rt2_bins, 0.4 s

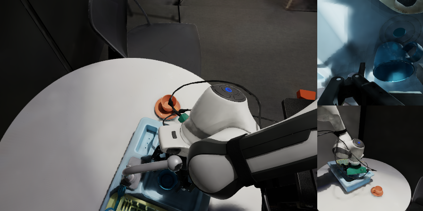R 634 46 74, 28 40 -87, -81 58 0, 75. Camera 652 127 721, 4 -45 -89, -100 -10 0

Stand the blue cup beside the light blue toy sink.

0 128 129 128 129 127 128 187
